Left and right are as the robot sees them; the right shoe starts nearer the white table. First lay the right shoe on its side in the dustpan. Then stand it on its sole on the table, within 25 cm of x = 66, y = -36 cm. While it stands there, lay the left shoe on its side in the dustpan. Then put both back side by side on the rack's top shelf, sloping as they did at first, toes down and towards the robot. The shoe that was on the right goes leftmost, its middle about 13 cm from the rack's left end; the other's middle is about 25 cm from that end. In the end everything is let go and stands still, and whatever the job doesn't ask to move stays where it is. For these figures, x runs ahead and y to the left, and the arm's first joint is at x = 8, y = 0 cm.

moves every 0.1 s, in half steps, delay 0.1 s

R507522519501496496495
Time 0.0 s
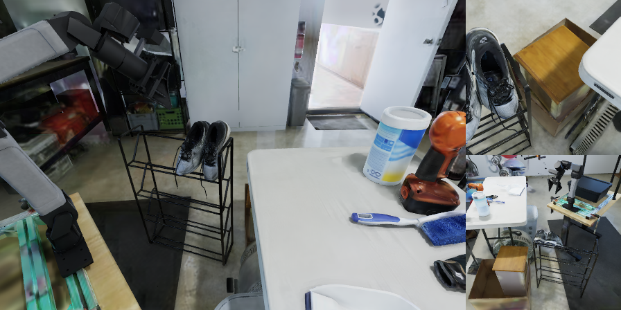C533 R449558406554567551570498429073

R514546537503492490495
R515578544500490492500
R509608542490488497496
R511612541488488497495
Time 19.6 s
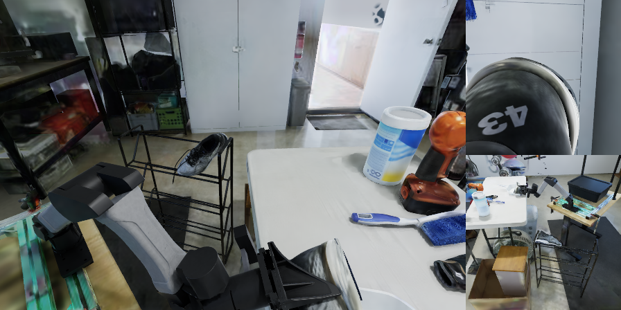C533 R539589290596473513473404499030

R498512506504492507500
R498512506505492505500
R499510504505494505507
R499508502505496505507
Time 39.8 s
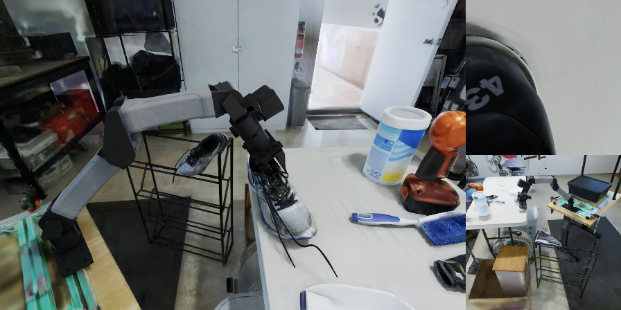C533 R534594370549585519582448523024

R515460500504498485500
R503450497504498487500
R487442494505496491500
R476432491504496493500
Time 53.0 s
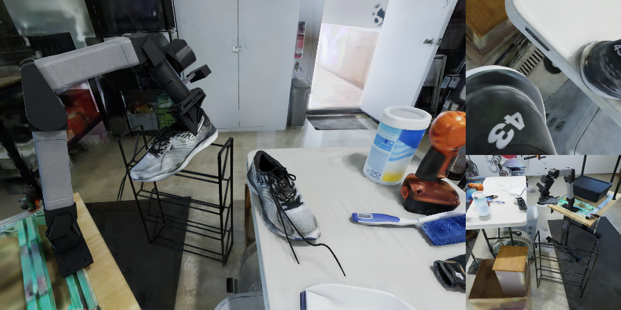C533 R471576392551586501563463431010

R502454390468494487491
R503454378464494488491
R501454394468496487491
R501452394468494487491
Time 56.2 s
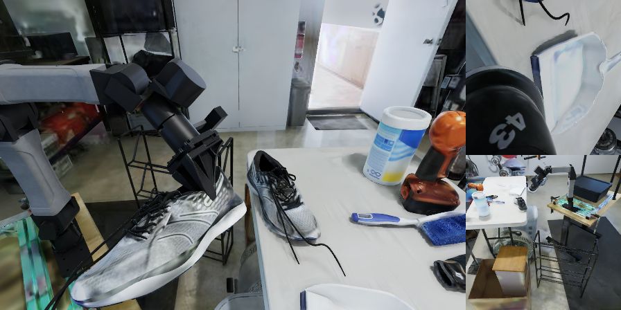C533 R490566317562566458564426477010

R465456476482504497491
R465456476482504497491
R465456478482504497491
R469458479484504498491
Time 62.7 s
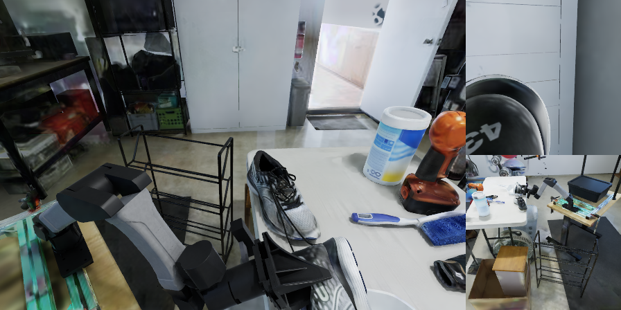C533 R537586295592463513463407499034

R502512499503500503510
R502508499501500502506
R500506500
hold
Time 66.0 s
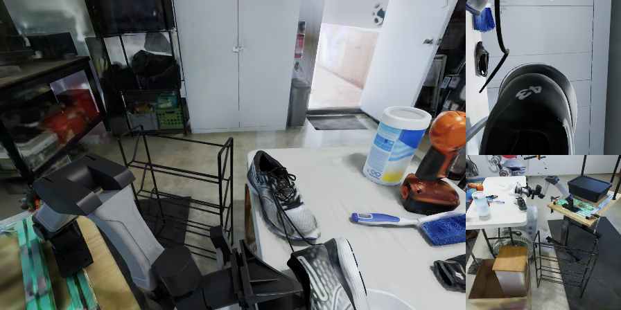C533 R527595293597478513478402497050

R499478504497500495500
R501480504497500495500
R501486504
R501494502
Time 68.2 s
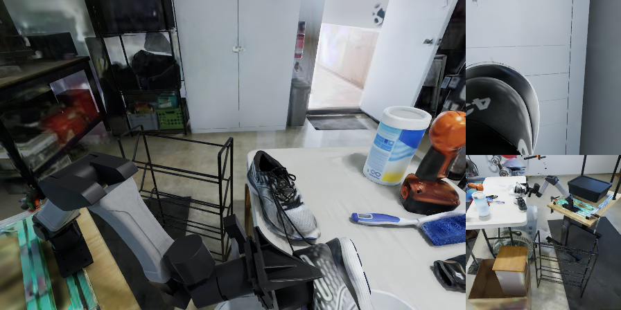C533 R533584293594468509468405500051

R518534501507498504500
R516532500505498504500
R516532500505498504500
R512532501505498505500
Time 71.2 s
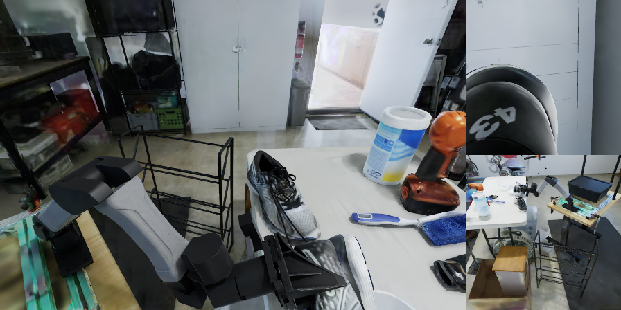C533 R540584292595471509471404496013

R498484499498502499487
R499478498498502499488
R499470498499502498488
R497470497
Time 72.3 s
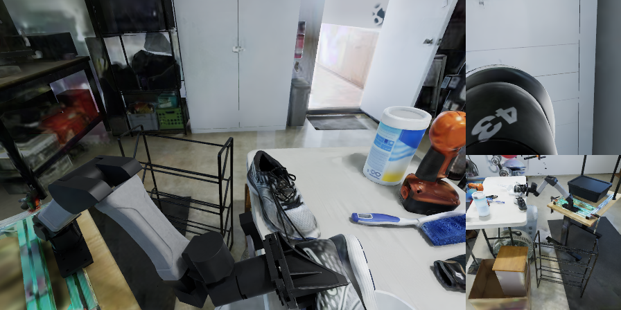C533 R541584292596472509472404495012

R494478498
R496482501
R498486501
R498492501
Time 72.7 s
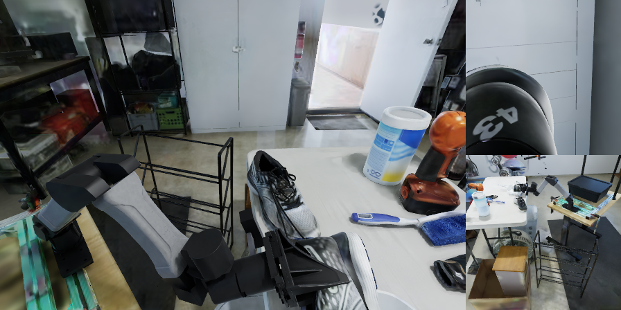C533 R540581292595470508471404496012

hold
hold
hold
R498472501
R496444501
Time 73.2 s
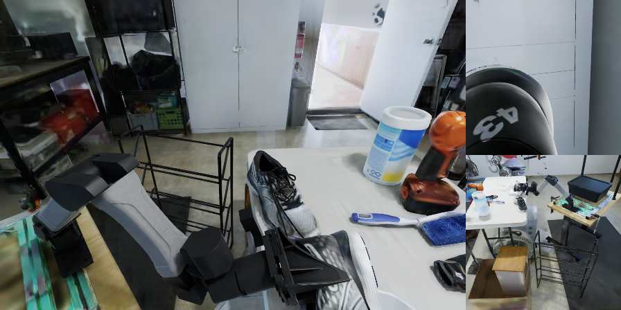C533 R540581292595471508471404496012

R493416502
R489396503
R489394503497498495490
R491400502
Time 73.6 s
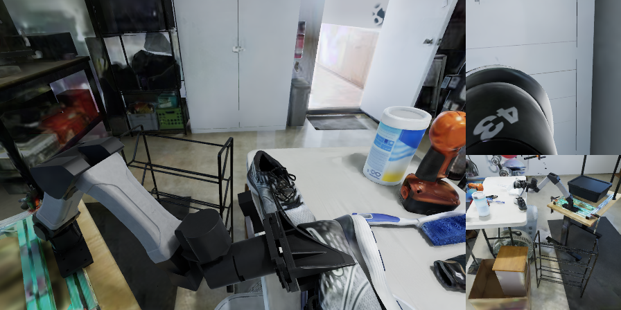C533 R539567292596472508472404495012

R496404501
R496406501
R491410510
R485412517499496498490
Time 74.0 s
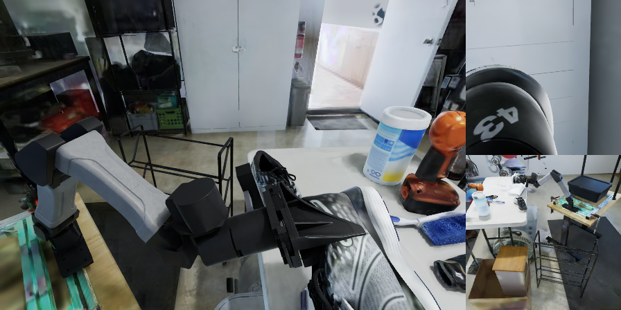C533 R539554293596472508473404495012

R473430538501494502490
R463446558505494505490
R470468556503494505490
R470506562507492510490
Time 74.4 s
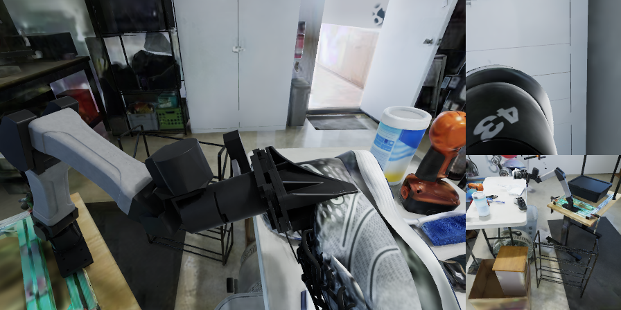C533 R532539299595471510472404495012

R472546561511494520490
R472572561515494527490
R483566545514496523490
R478550548514496518490
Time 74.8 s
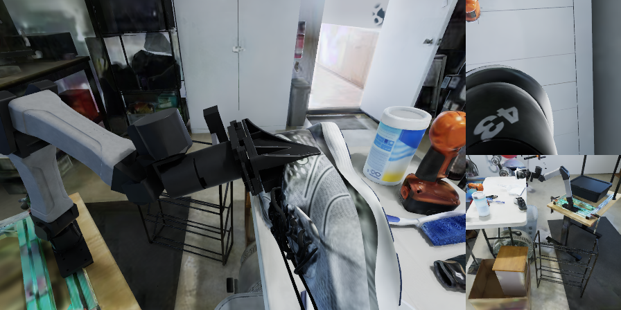C533 R527540311597478513479403490012

R468542553514498516490
R461544564515496519490
R473540551512496516490
R476544549512496518490
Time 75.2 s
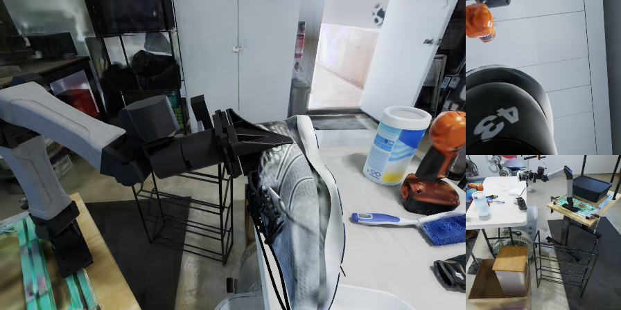C533 R520540321597482516484402485012

R473554551513498520490
R468562562516498525490
R478556550513498520490
R476550547514498518490
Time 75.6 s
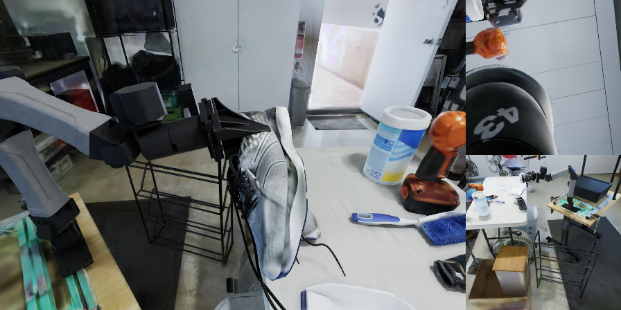C533 R514541332597488519491402481012

R474552549513498520490
R467560557516498525490
R480556548512498522490
R478554548513498520490
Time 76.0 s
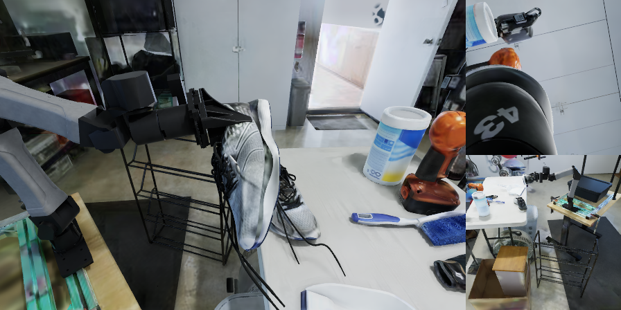C533 R507542342597493522498403476012

R476560549512500522490
R471568560515498527490
R482562549512498524490
R481562547512500522490
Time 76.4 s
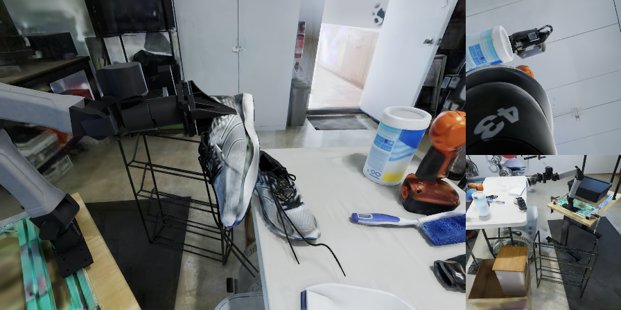C533 R501543352597497525505404472012

R478566550512500524490
R470572562515498529490
R483568547511500526490
R483566545512500524490
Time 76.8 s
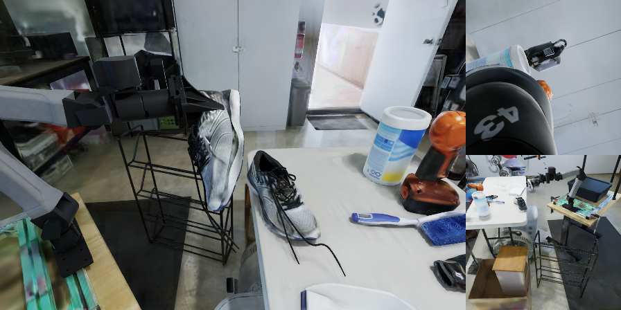C533 R494544363596502529512406467012

R480572548511502528490
R472578563512500530490
R483570547511500526490
R481568545511500526490
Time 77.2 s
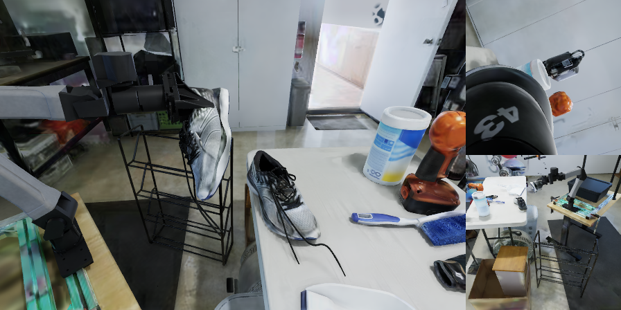C533 R488547373594508533520409463012

R478574550511500528490
R472578563512500530490
R482568551509500526490
R483570547509502527490
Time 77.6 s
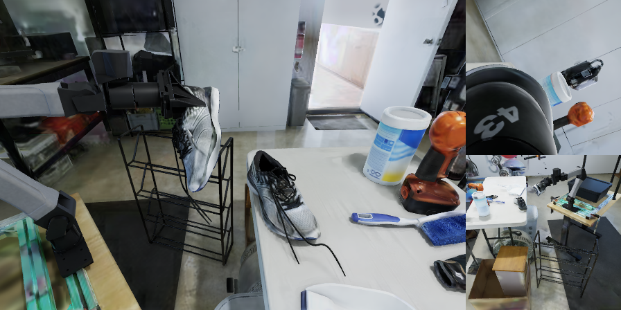C533 R482551382592514538529413460011

R477570552511502528490
R469572564512500530490
R480560550511500526490
R482560549511502526490
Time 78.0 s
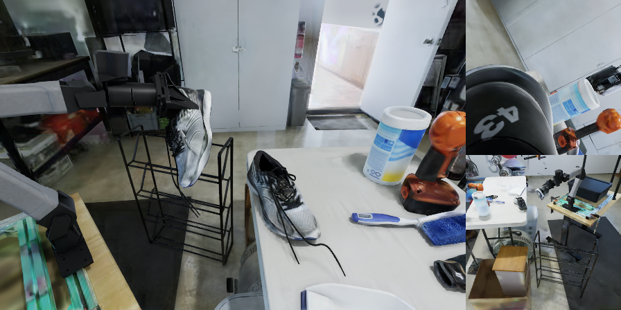C533 R475557391588521542539419457011

R480560555511502526490
R472564569513500529490
R484558558509500526490
R486562558509502527490
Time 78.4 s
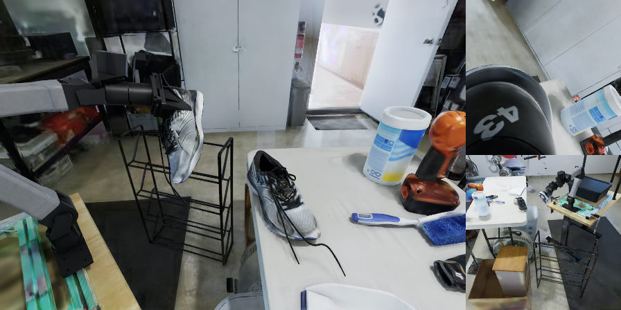C533 R469560400585524547547425453011

R484566564508502529490
R476570578510498530490
R484560564509500526490
R484560564509502527490
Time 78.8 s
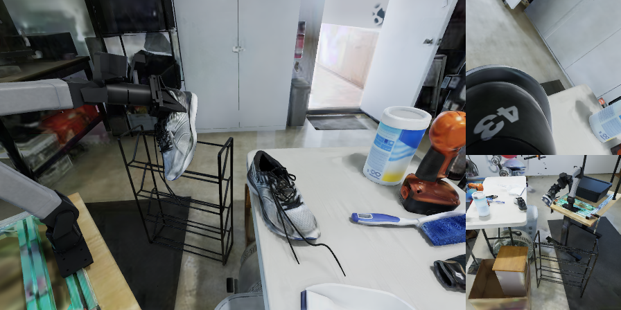C533 R463565409580529552556433452011

R481562567509502527490
R473566580510498530490
R482564565509500527490
R482562565509500527490
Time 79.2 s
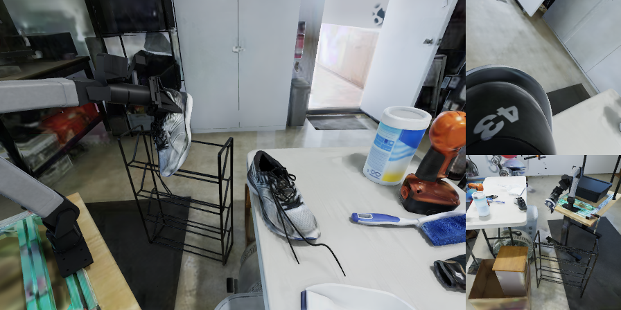C533 R458570418575533557564441450011

R476562570511500528490
R468566584510498530490
R476562570509500527490
R478562571509500527490
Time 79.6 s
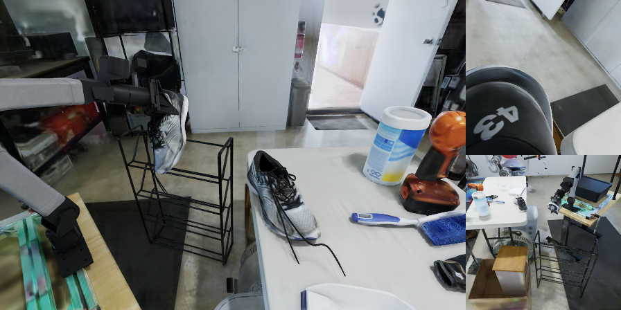C533 R452575427569537562571450450011

R475560574511500528490
R465564588513496529490
R471562573509498526490
R472566571507498527490
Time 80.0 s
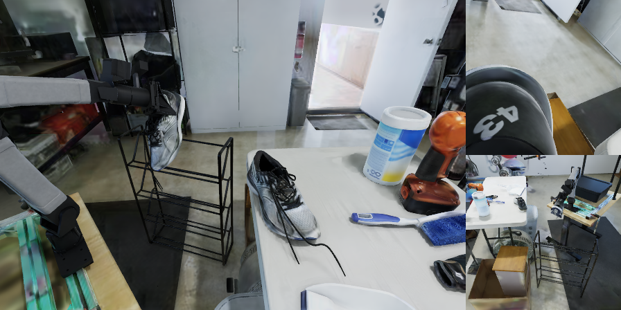C533 R446579437564538566576459449011

R470568577507498527490
R462572589509496527490
R469568574506496524490
R469574572504498524490
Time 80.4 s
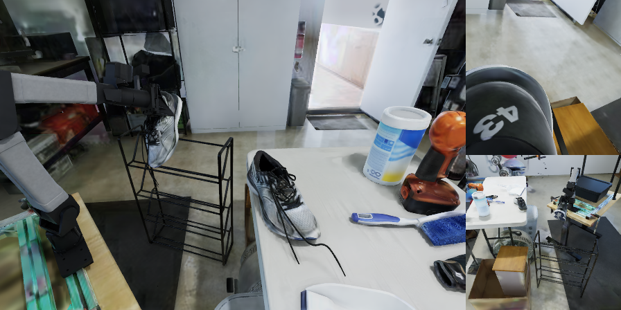C533 R441584446559539570580467450011

R470574577504500522490
R463578587504498522490
R471574567500500521490
R474578563499504518490
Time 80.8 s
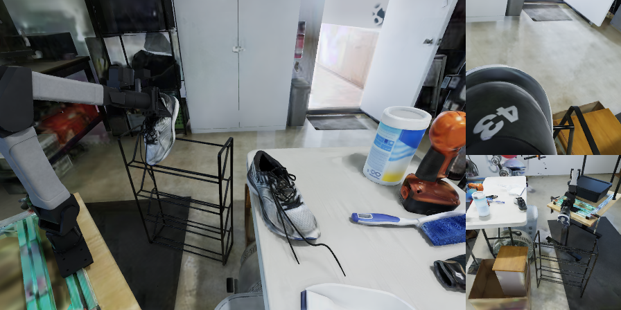C533 R436589456554540574584474453011

R474580570500504516490
R471584579500504515490
R474582563496504515490
R481582553494506513490
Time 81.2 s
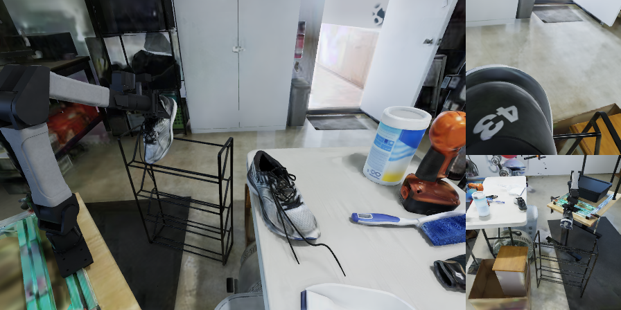C533 R431594466552540576586477454011

R489572547495508511490
R489570545497510510490
R489570540495508509490
R490568535495508509490
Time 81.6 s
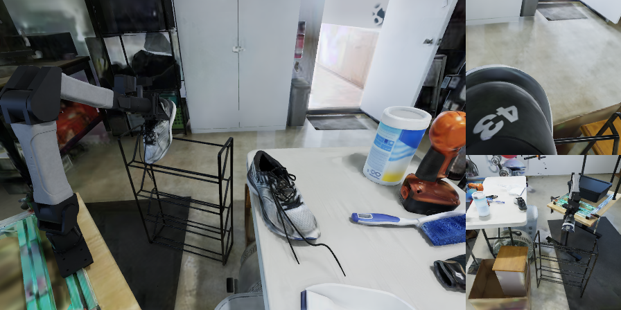C533 R429598471552540576586478453011

R494566529495508509490
R495562526495508509490
R495562526495508509490
R494562527495506509490
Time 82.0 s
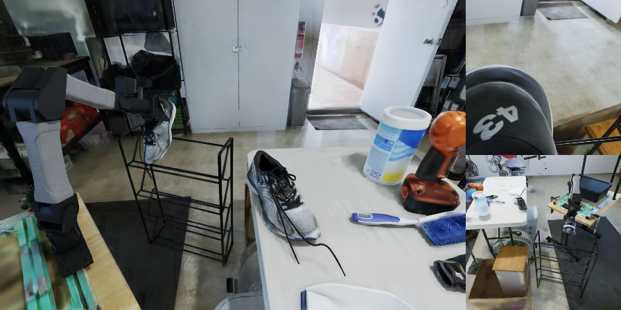C533 R428600474552540575585478453011

R492564527495506509490
R494564521493506509490
R497562518493506509490
R498558514493506509490
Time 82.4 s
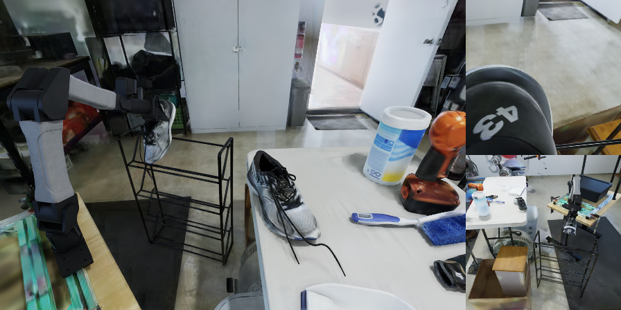C533 R427601476552540575585478453011

R501556513495506509490
R501556513495506509490
R499556512493506509490
R500554508493506509490
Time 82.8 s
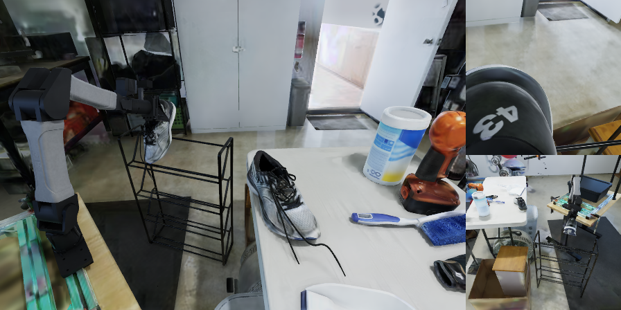C533 R427603477552540575585479452011

R499542504494504507490
R498522499
R498506499
hold
